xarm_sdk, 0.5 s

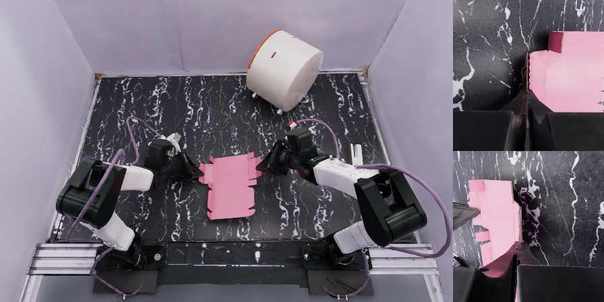R 283 -93 69, 48 57 -66, -6 -73 -68, 1. L 283 115 22, 51 -60 -62, 2 -71 70, 1. Camera -194 11 966, 51 1 -86, 0 -100 -1
right.set_servo_cartesian([282.7, -93.1, 68.7, -134.2, -18.6, -23.0])
right.set_gripper_position(7)
left.set_servo_cartesian([282.7, 115.0, 22.1, 131.6, -20.3, 23.2])
left.set_gripper_position(9)

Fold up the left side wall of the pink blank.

right.set_servo_cartesian([287.2, -99.1, 35.3, -131.9, -20.2, -21.9])
right.set_gripper_position(0)
left.set_servo_cartesian([282.9, 115.0, 22.2, 131.5, -20.1, 23.5])
left.set_gripper_position(0)
